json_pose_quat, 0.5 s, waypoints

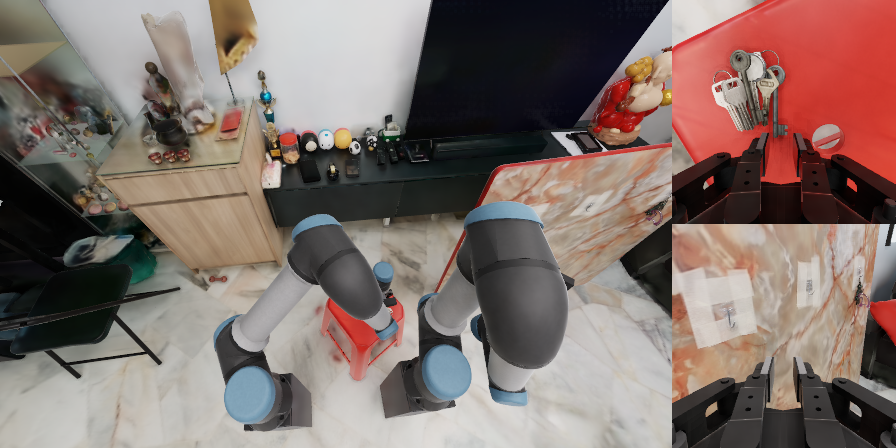R 255 -624 460, 69 -69 -21, -71 -71 0, 18. L 340 -168 33, 0 0 -100, -12 99 0, 22. Camera -91 23 1173, 62 -4 -79, -9 -100 -3
{"right": {"position": [0.255, -0.624, 0.460], "rotation": [0.243, 0.718, -0.297, 0.581], "gripper": 0.018}, "left": {"position": [0.340, -0.168, 0.033], "rotation": [0.000, 0.058, -0.998, 0.000], "gripper": 0.022}}

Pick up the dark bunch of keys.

{"left": {"position": [0.340, -0.168, 0.026]}}
